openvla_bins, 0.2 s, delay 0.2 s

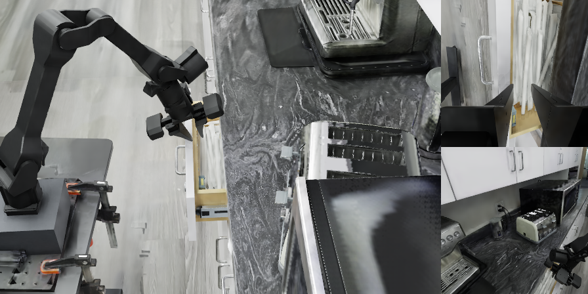R -61 -28 1341, 34 60 72, 93 -32 -17, 24. Camera 864, 0 -74 -68

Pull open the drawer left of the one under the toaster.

134 130 130 124 123 137 71
